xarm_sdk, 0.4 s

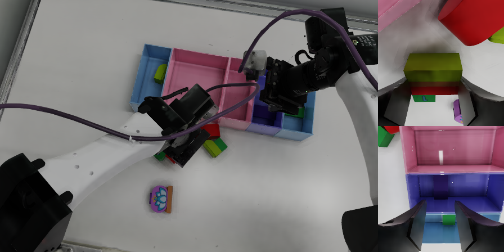R 443 -134 118, 0 48 -88, 100 -2 -1, 44. L 308 82 25, 13 -8 -99, -53 -85 0, 63. Camera 187 21 746, 25 4 -97, 17 -99 0
right.set_servo_cartesian([443.1, -133.6, 118.4, -179.2, -28.9, 88.5])
right.set_gripper_position(418)
left.set_servo_cartesian([307.8, 81.9, 24.6, -179.9, -8.7, -32.0])
left.set_gripper_position(608)

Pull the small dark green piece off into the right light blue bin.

right.set_servo_cartesian([429.7, -117.1, 129.2, -171.9, -30.0, 71.4])
right.set_gripper_position(417)
left.set_servo_cartesian([303.0, 63.9, 84.7, -189.7, -7.9, -11.9])
left.set_gripper_position(210)
